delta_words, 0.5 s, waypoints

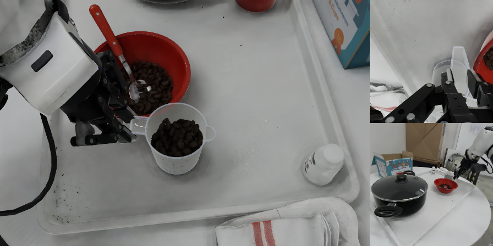R -74 468 232, 39 92 -4, 10 0 99, 25. Camera 551, 1 89 45, 100 -1 0

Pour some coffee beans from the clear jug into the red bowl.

R right 2 up 25 near 9 tipaway 0 close 25
